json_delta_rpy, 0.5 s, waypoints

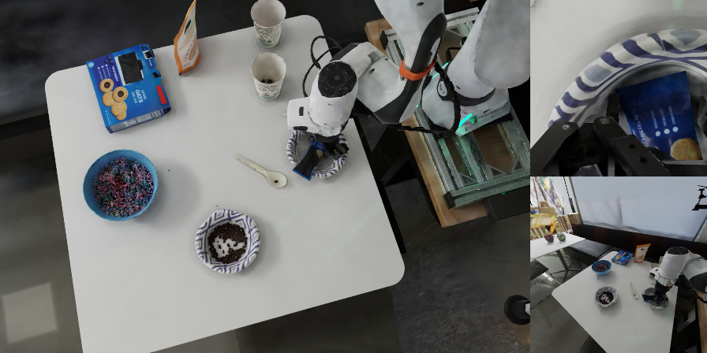R 347 22 13, -2 0 -100, -45 89 1, 59. Camera 590 391 1126, -7 -28 -96, -97 26 0

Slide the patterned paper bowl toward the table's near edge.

{"arm": {"position": {"x": -3.4, "y": -6.8, "z": 6.2}, "rotation": {"roll": -0.3, "pitch": -1.5, "yaw": 1.0}}}
